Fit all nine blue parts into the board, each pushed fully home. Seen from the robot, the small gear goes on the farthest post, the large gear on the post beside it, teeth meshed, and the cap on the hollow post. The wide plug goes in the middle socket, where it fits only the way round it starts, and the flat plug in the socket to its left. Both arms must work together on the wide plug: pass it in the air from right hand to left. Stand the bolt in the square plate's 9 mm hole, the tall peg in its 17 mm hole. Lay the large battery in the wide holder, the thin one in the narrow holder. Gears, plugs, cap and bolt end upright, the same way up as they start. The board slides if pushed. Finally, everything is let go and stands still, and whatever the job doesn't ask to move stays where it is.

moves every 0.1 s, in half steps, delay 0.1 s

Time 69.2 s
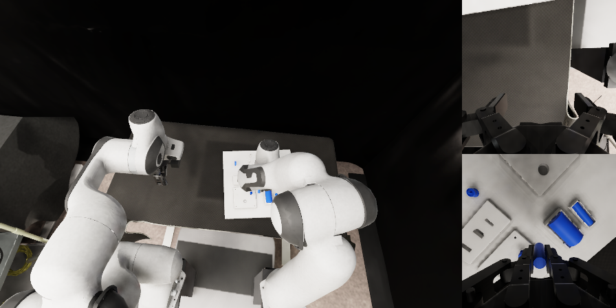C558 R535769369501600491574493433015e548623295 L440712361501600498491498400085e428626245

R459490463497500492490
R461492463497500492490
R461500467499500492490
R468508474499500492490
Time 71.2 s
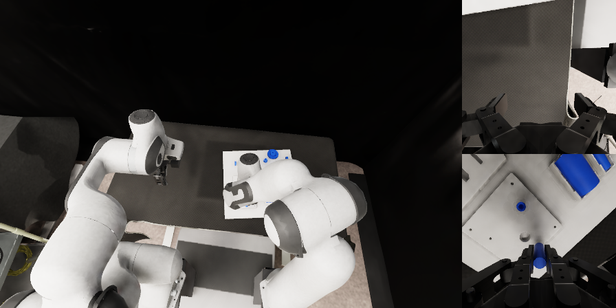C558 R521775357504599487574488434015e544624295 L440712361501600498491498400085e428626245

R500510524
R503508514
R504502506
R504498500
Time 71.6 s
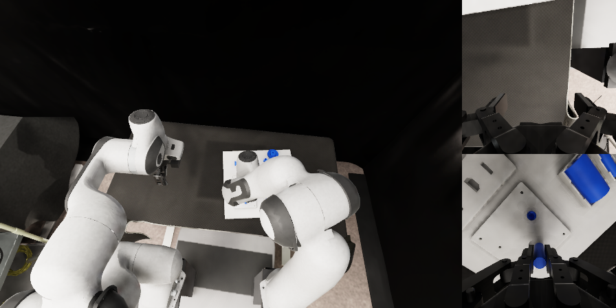C558 R521777361505599487573488433015e542625298 L440712361501600498491498400085e428626245

R500494496
R502494494
R500494494
R500494494
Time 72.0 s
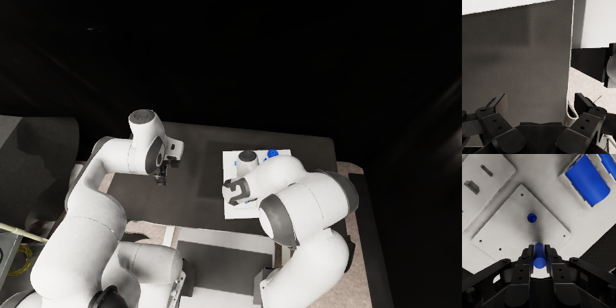C558 R521777361505599488573488433015e542626298 L440712361501600498491498400085e428626245

R502494494
R502494494
R502494494
R502494494
R500494494
R498496494
R498498496
R498500496
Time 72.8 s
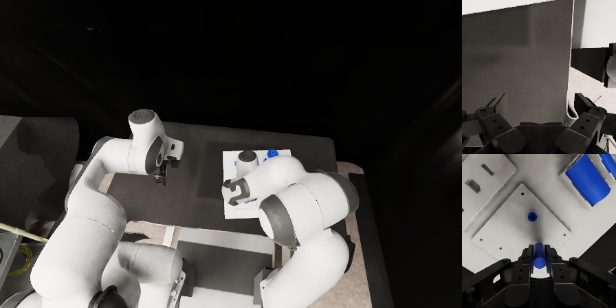C558 R521777361505599488573488433015e542626298 L440712361501600498491498400085e428626245

R498500498
R498502500
R498502500
R498504502
R496504502
R496506504
R496506504
R496508506
R494508506
R495508508
R495510508
R495510510
R493512513
R493514513
R493516513
R493518513
R493518513
R493518513
R493518513
R493518513
R493516511
R493514511
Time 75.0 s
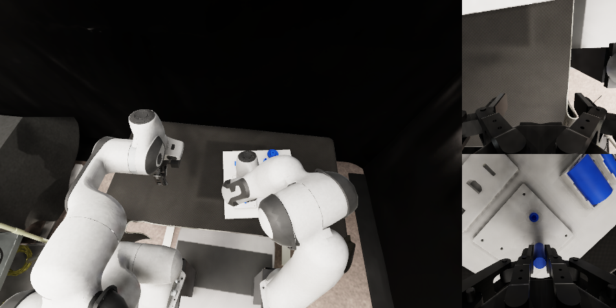C558 R521777362505599488573488433015e541626299 L440712361501600498491498400085e428626245

R494512506
R498510502
R498504502
hold
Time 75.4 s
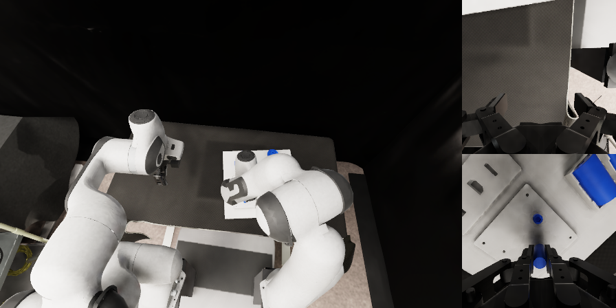C558 R520779362506599488573487433015e540627300 L440712361501600498491498400085e428626245

hold
R500498500506498502490
R500498498510498505490
R502498496517498507490
R502498496521498508490
R502498494523498510490
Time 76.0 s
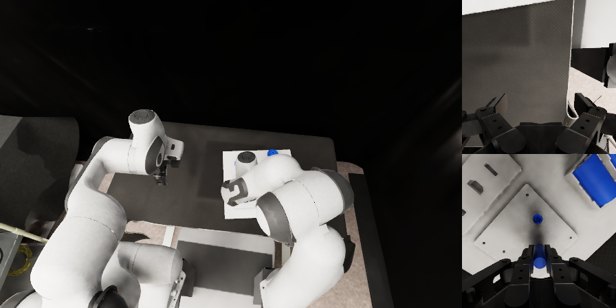C558 R520779362504599491573491432015e541627300 L440712361501600498491498400085e428626245

R502496494523498510490
R502498496517498507490
R502500496512498505490
R500502498508498503490
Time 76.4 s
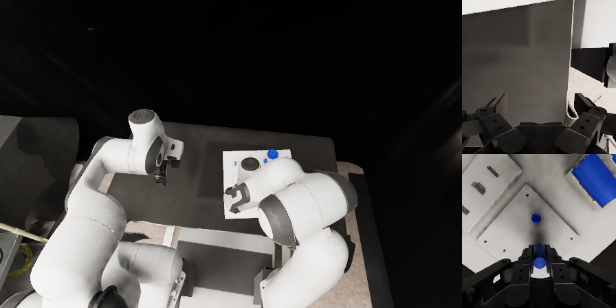C558 R520779362501600498573498432015e542626298 L440712361501600498491498400085e428626245

R500502498506498504490
R500504498
R500506498
R500506498
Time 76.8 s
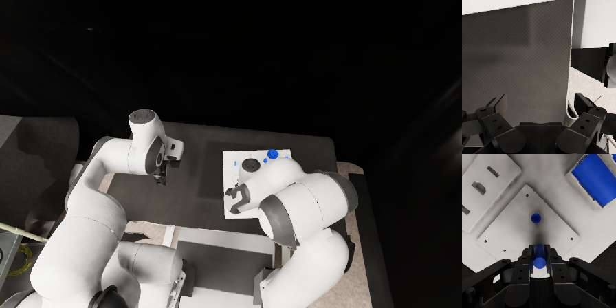C558 R520779361501600499573499432015e542626298 L440712361501600498491498400085e428626245

R500506498
R500506498
R500506498
R500506498
R500506498
R500506498
R500506498
R500506498
R500506498
R500506498
R500506498
R500506498
R500502498
R500498498
R500500498504492500490
R500500498504486500490
R500502498504480500490
R500502498504476502490
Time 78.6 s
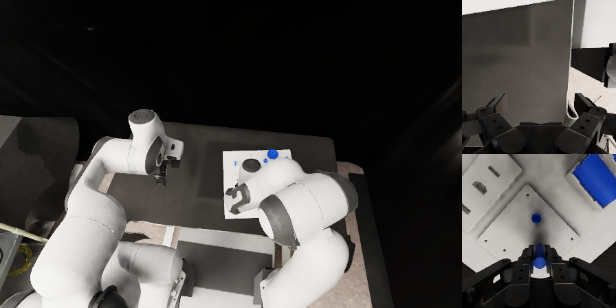C558 R520779362500600499575499434015e542626298 L440712361501600498491498400085e428626245

R500504498504492500490
R500504498504510500490
R500506496504524500490
R500506496504534500490
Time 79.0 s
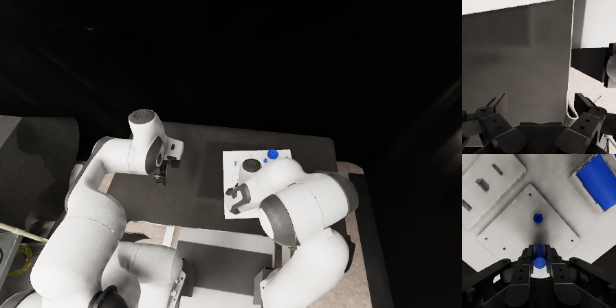C558 R520779362500600499574499433015e542626298 L440712361501600498491498400085e428626245

R500508498504514500490
R500508498504492500490
R500508498504488500490
R500508498504488500490
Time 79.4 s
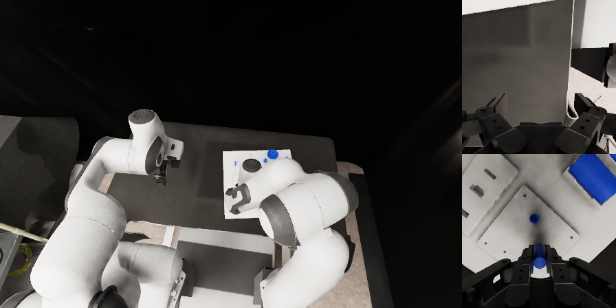C558 R520779361500600499571499430015e542626298 L440712361501600498491498400085e428626245

R500508498504492500490
R500508498504494500490
R500508498504494500490
R500508498504494500490
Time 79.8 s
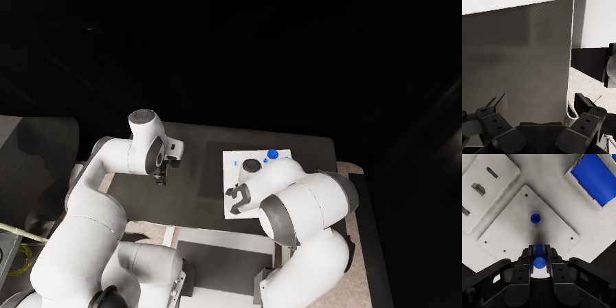C558 R520779362500600499572500431015e542626298 L440712361501600498491498400085e428626245

R500508498504494500490
R500508498
R500508498
R500508498
R500508498
R500508498
R500508498
R500508498504496500529
R500508498504496500529
R500508498504496500529
R502506494502496500520
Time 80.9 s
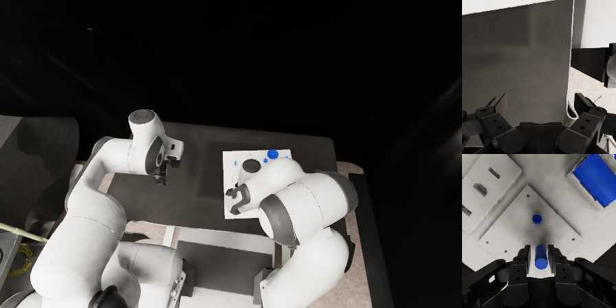C558 R520780362500600501573501431036e541626299 L440712361501600498491498400085e428626245

R503500492500496500508
R504492494
R504488496
R504488496
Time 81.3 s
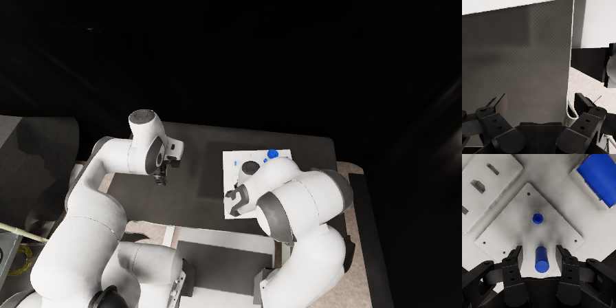C558 R520782362500600501574500432044e541627300 L440712361501600498491498400085e428626245

R504488496
R504488496
R504488496
R506492494
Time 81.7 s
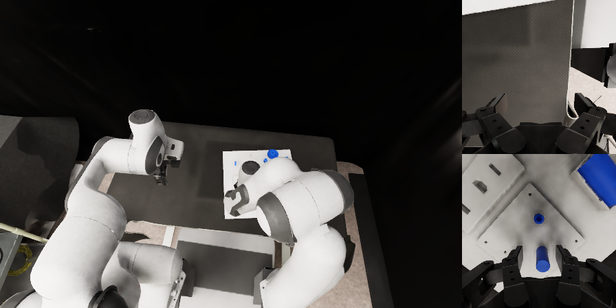C558 R520781362500600502574501433044e541627300 L440712361501600498491498400085e428626245

R506494494
R506498494
R502500496
hold
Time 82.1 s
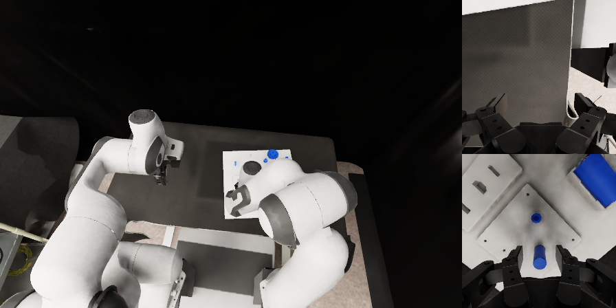C558 R521780361500600501574501432044e542626299 L440712361501600498491498400085e428626245

R500498500
R498492502
R498482502
R498472502
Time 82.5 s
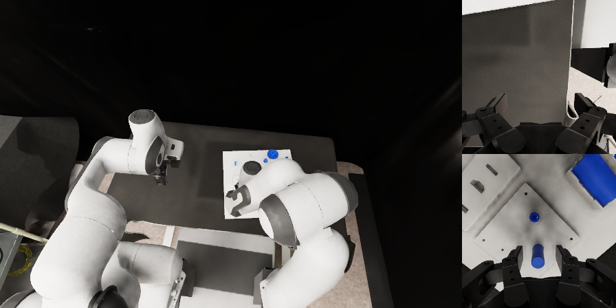C558 R521780361500600501574501432044e542625297 L440712361501600498491498400085e428626245

R498460504
R500452504
R502442504
R504436502
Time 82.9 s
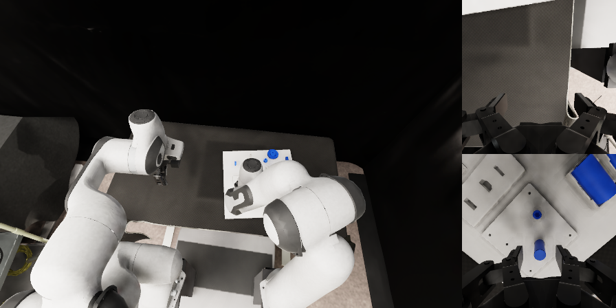C558 R520774361499600500575501434044e545623293 L440712361501600498491498400085e428626245

R512444529502500498500
R520456557502496498500
R520476557
R524494578500494498500
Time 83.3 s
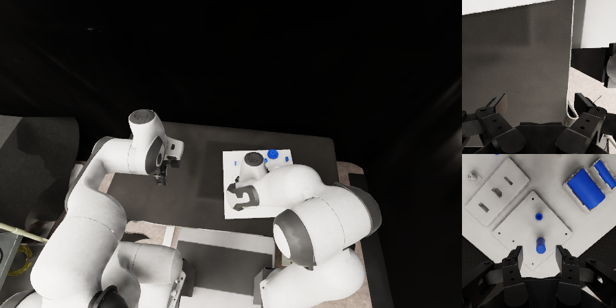C558 R522766365499600501576502435044e548621288 L440712361501600498491498400085e428626245

R525506590498492498500
R526516604498490498500
R525524616498490498500
R523532621498490498500
